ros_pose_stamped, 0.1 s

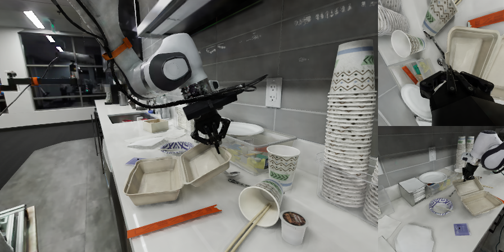R 572 -150 108, 30 -18 -94, -78 51 -35, 1. Camera 142 -518 314, 63 74 -22, 76 -65 -3
pose: {position: {x: 0.5720, y: -0.1503, z: 0.1080}, orientation: {x: -0.469, y: 0.866, z: -0.152, w: 0.090}}
gripper: {position: 0.0007}

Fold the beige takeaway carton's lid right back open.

pose: {position: {x: 0.5782, y: -0.1548, z: 0.0976}, orientation: {x: -0.477, y: 0.869, z: -0.119, w: 0.064}}
gripper: {position: 0.0000}
